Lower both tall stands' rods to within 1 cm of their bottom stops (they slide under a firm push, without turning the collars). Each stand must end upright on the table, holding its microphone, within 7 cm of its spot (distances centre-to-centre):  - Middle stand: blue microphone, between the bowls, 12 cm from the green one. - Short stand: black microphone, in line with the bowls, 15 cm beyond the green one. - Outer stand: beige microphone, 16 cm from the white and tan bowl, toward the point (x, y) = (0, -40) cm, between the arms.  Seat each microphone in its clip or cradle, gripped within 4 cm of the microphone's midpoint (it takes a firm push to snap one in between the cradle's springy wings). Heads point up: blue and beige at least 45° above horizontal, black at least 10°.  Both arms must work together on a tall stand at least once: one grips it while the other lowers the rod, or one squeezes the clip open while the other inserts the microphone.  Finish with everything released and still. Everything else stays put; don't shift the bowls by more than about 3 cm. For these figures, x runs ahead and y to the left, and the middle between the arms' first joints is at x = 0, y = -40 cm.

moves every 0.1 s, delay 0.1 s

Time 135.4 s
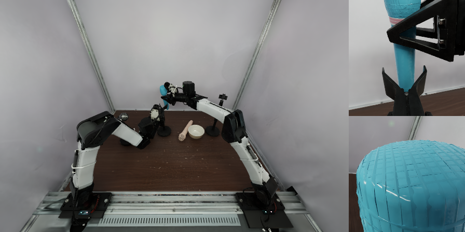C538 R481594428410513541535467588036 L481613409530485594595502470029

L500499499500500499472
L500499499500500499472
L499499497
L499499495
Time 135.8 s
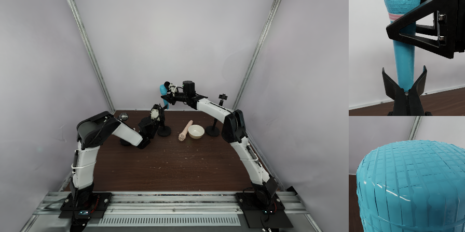C538 R481594428410512541536467587036 L481613409530485594595502470029

L498499493
L497499491
L497499491
L496499491
L496499492
L496499493
L496499493
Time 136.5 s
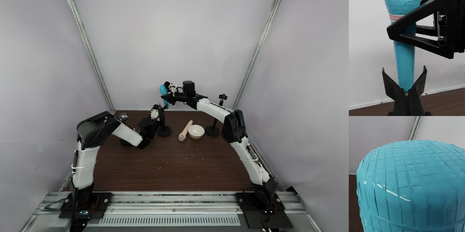C538 R481594428410512541536467587036 L481613409530485594595502470029

L496499493
L496499494
L498499495
L499499497
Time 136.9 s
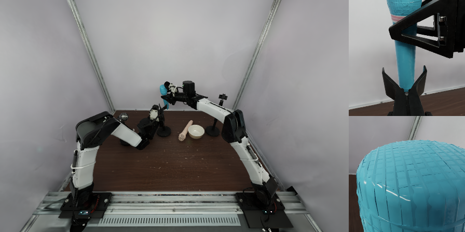C538 R481594428410512541536467587036 L480613408530484594595501470029

hold
hold
hold
hold
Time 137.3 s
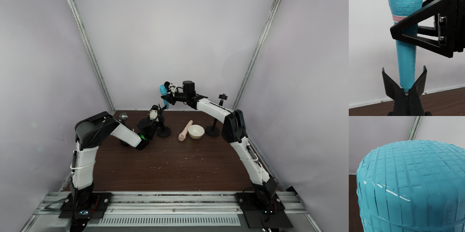C538 R481594428410512541535467587036 L480613407530485594595501470029

hold
hold
R497493492500501501490
R493485485500501502490
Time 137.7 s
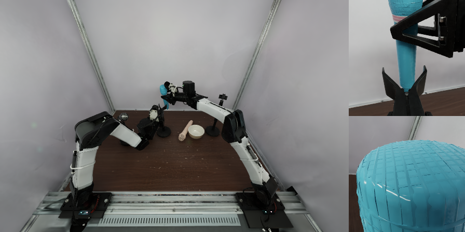C538 R481594428410512541535467587036 L480613407529485594595501470029

R493486480
R491487475501500503490
R492490474501500503490
R494492477502501504490
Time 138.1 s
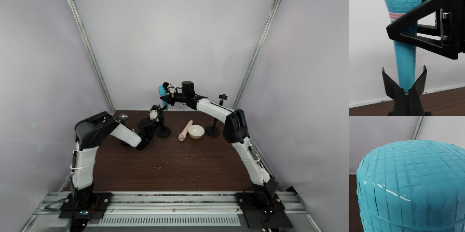C538 R480593424410513541535467588036 L480613407529485594595501470029

R497495480502501504490
R498497482501502504490
R498494486501502504490
R498494489501501503490
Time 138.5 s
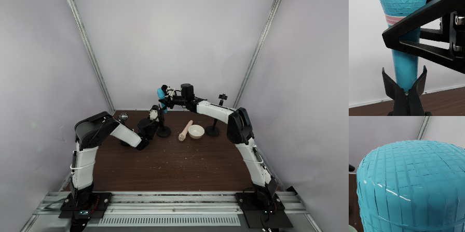C538 R478595418410514541534467588036 L480613407530485594595501470029

R498494491501501503490
R499498491
R499501491
R498502490499501502490
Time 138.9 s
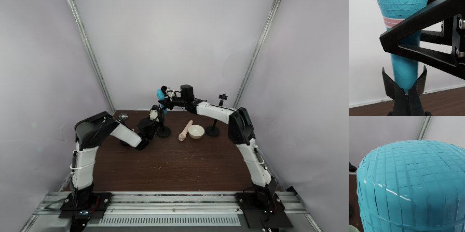C538 R478596417410513541535467588036 L480613407530485594595501470029

R497500490
R498496492
R499493493
R500491494
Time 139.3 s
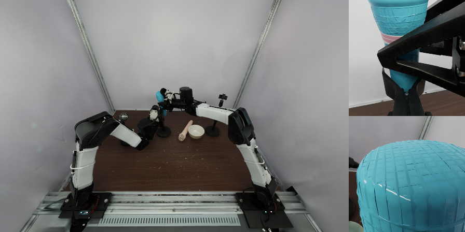C538 R477599415410514541535468588036 L480613407530485594595501470029

R501492495
R501492495
R501493495
R500493495
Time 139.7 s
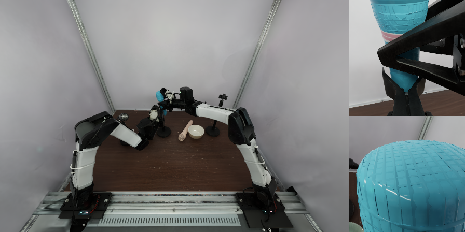C538 R477598415410514541535468588036 L480613407530485594595501470029

R499494496
R499496498
hold
R501504501
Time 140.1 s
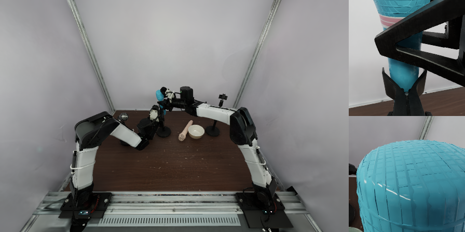C538 R477595413410511541536468588036 L480613407530485594595501470029

R501505502
R501504502
R500502501
R500502501
